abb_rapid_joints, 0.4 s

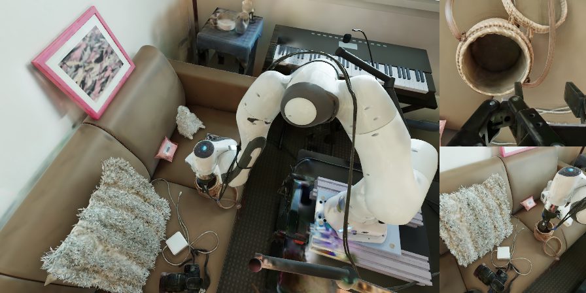R joints -24 52 18 -115 -48 162 13, 561 -13 178, 4 -2 -100, -33 94 -3, 52. Camera 376 363 1199, 15 -50 -85, -96 -29 0
MoveAbsJ [-24.0,51.6,17.7,-114.6,-48.3,161.6,13.4], vmax, fine, tool0;
g_MoveTo 52.0;

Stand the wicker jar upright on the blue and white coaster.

MoveAbsJ [-19.2,57.0,13.2,-109.7,-49.6,163.0,17.3], vmax, fine, tool0;
g_MoveTo 52.2;
